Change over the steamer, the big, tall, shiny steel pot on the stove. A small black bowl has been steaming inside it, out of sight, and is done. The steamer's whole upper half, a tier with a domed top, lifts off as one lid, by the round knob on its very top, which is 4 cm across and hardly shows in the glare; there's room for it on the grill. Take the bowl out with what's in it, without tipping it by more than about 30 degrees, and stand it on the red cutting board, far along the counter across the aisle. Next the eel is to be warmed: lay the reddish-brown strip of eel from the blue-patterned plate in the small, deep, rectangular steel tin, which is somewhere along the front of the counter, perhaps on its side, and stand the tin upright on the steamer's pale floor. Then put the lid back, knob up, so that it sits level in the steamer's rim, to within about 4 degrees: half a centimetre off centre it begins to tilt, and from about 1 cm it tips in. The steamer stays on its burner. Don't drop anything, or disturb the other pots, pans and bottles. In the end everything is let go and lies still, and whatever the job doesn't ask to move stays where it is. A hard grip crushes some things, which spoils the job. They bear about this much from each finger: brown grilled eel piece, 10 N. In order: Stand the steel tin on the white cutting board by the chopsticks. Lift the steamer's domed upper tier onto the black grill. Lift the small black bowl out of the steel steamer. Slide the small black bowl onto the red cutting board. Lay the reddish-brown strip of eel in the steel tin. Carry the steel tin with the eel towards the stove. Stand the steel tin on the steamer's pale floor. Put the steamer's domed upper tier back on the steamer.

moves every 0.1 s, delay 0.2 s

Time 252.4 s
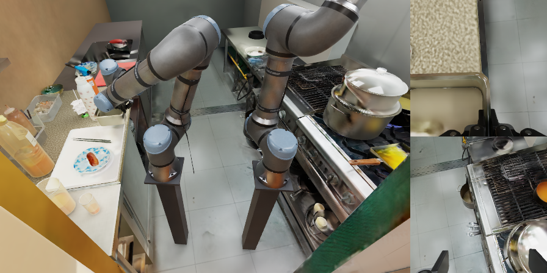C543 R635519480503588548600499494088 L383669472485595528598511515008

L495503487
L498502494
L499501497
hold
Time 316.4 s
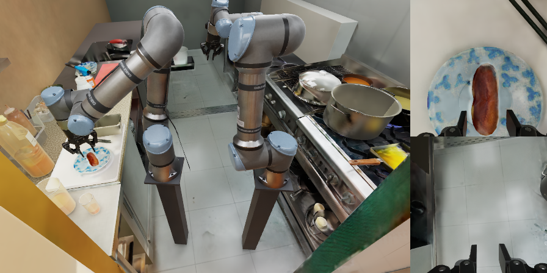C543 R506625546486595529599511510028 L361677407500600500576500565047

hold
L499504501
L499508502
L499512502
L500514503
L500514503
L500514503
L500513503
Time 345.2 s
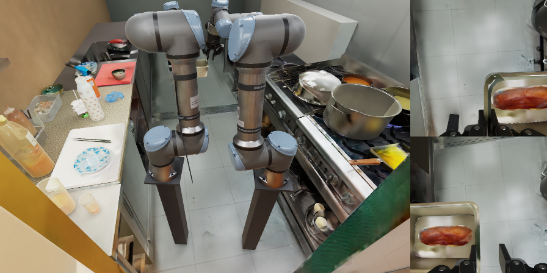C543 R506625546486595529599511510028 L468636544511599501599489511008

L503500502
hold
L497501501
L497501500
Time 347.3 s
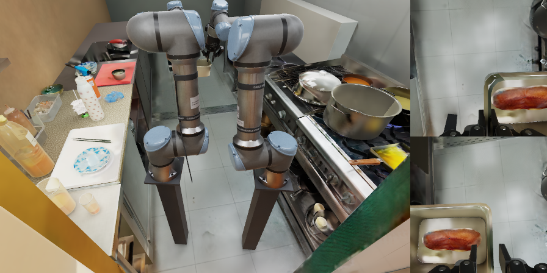C543 R505629548486595529599511510028 L470635545511599501599489511008

R500510503
R500510503
R500509503
R500508503
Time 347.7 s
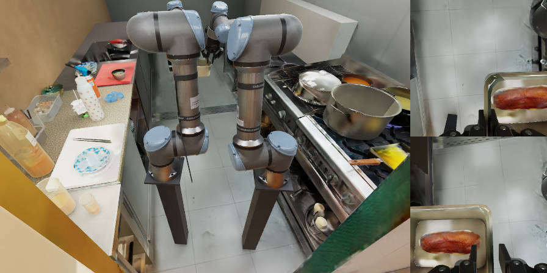C543 R505631548486595529599511510028 L470635545511599501599489511008

R500507503
R500507502
R500506502
R500506502
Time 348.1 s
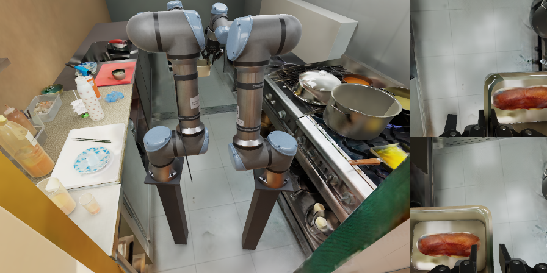C543 R505633549486595529599511510028 L470635545511599501599489511008

R500506502
R500505502
R500505502
R500505501
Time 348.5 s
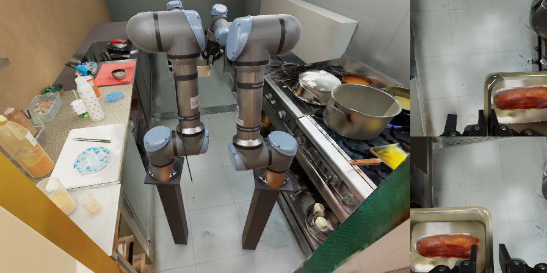C543 R505634550486595529599511510028 L470635545511599501599489511008

R500505501
R500505501
R500505501
R500505501
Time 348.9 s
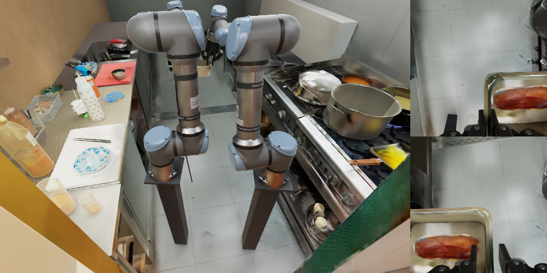C543 R505635550486595529599511510028 L470635545511599501599489511008

R500505501
R500504501501500500472
R500503501501500500472
R500502501501500500472
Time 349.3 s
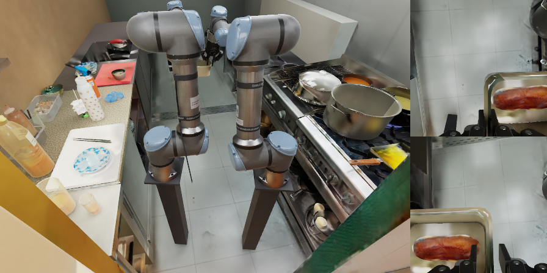C543 R505636550486595529599511510028 L470635545511599501599489511008

hold
R500501500500500500484
R499501500500500500492
R499501500500500500492
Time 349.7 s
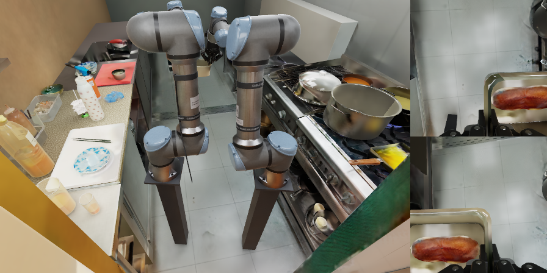C543 R505636550486594530599511510008 L470635545511599501599489511008

R500500500500500500492
R500500500
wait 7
L500500500500501500521
L500500500500501500521
L500500500500501500521
L500500500500501500521
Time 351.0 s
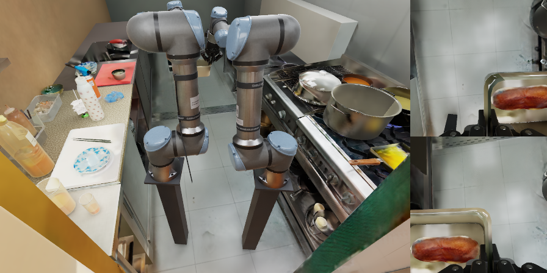C543 R505636550486594530599511510008 L470636545511599501599489511008

L499500500500500500515
hold
hold
hold
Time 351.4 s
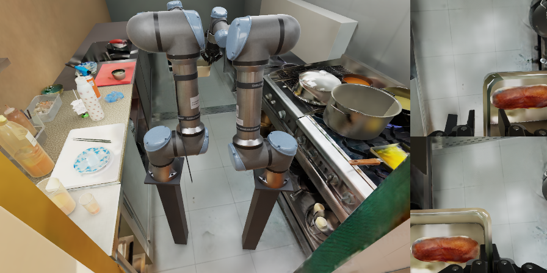C543 R505637550486594530599511510008 L470636545511599501599489510029

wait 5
L500494500
L499488500
L498482500
L498478500
L497475500
L497474500
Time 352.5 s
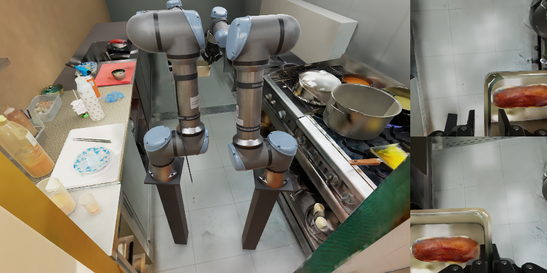C543 R505636550486594530599511510008 L469633545511599501599489511029

L497474500
L498477499
L499483499
L499488499
